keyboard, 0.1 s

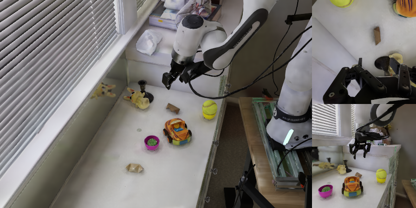R 78 823 1113, -13 95 28, -79 7 -61, 69. Camera 959, 0 64 77, 100 0 0

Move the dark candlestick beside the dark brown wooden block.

> a14 r1 w5 i2 j2
